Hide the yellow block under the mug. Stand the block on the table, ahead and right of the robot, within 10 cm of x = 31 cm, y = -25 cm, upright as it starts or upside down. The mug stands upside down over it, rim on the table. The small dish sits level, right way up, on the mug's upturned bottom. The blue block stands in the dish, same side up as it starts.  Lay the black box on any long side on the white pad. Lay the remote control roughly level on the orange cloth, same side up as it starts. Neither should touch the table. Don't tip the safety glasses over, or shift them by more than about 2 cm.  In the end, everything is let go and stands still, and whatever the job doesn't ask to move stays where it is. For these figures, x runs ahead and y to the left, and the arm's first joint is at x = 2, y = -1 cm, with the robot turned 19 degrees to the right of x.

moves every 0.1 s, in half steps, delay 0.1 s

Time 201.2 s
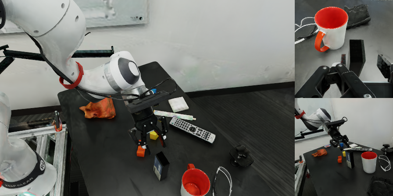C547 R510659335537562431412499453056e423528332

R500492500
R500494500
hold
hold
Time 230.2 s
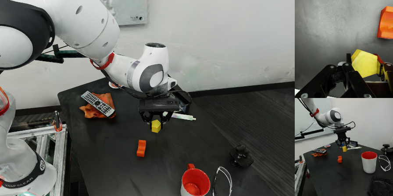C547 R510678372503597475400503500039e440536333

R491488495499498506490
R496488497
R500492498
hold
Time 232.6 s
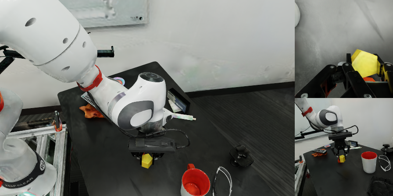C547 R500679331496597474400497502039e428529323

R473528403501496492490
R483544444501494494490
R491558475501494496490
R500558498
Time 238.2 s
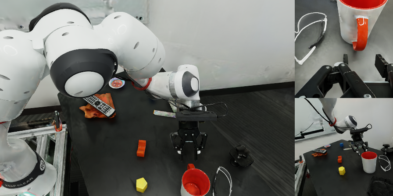C547 R540681336500564423400499500049e463559340

R502550439
R506550441
R507546445501494496500
R505532463501494496500
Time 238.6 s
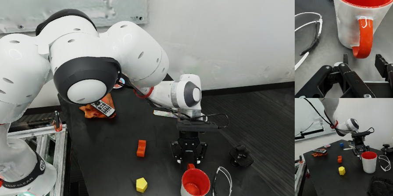C547 R539687329497564423400497502049e465561338

R503518479501494494500
R503506492501494494500
R503502496501494494500
R503500496501494494460
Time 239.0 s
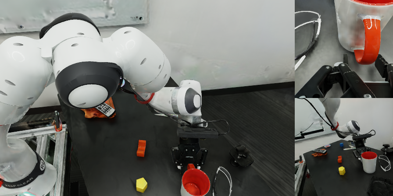C547 R539690326497564423400497501049e467563337

R503500496501494494460
R501500494501496494460
R499496494501498494463
R497492494501500496473
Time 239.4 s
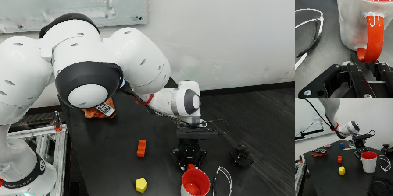C547 R540691326500564423400498499022e466562337

R498490496502500498482
R498492496500502498483
R499492496500502498483
R500494498
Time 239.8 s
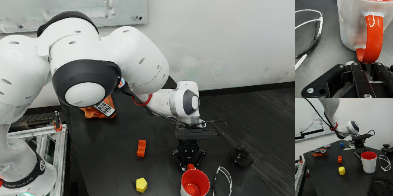C547 R540691325501565424400500499017e466561336

R502494498
R502472500
R502448500
R500426500
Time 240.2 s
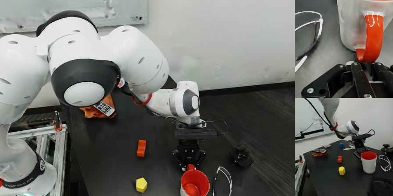C547 R540690325501565424400501499017e465560336

R496412499
R492404499499500506490
R486404500497500508490
R484406502499500508490
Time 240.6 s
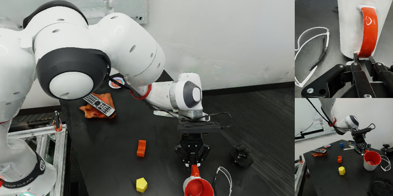C547 R542678324503565424400504499017e461554335

R485410506499500508490
R485416506499500510490
R487418506499500510490
R486440504499500510490
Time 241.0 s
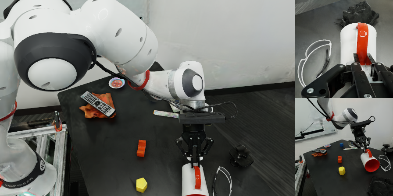C547 R542666324503565424400504499017e455548334

R488464504499500508490
R488484504501500508490
R489494506501500510490
R491496505501500510490
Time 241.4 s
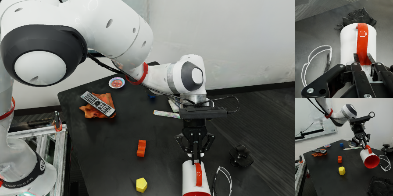C547 R541661324503564423400504499017e453545334

R493494507501500508490
R497494506501500506490
R501492504
R502494504
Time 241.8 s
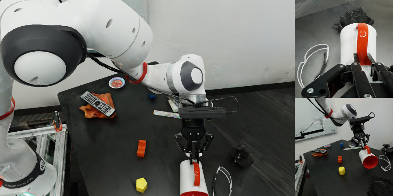C547 R539661325502565424400501499017e452545333

R504496501
R506498501
R504502501
R502502500
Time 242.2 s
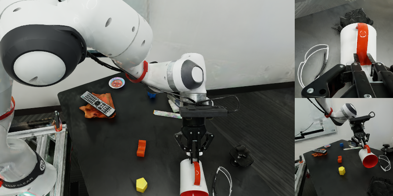C547 R540660325501565424400500499017e452545333

R502504500
R502504500
R502504500
R502504500
R502504500
R502504500
R502504500
R490500501506504499490
R478494501514506498490
R462484503526510495490
R450472502535510491490
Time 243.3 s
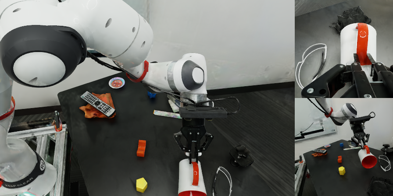C547 R538660325498567426400499502017e452544332

R437462498541510491490
R425456496543510488490
R419454494543512488490
R415456497543512488490
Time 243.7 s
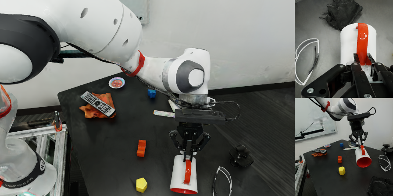C547 R533657326495580441401501510017e443538328

R415460497543512486490
R417462499541510487490
R417466499541510487490
R419468498542512484490
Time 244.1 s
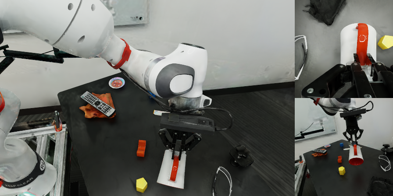C547 R523653326493591460402500519017e429530324

R419472498542514484490
R425474494540514483490
R440480492530510484490
R449482493526508485490
